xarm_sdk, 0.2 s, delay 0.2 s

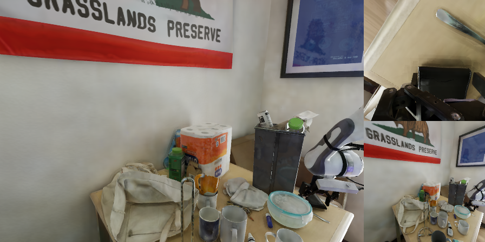R 496 -405 21, 7 -8 -99, 75 66 0, 88. Camera 264 565 575, 78 -59 -21, -60 -80 1
arm.set_servo_cartesian([496.2, -405.5, 21.2, 180.0, 6.1, 131.4])
arm.set_gripper_position(850)

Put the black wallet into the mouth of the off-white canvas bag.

arm.set_servo_cartesian([494.8, -408.9, 9.4, 180.1, 6.2, 131.1])
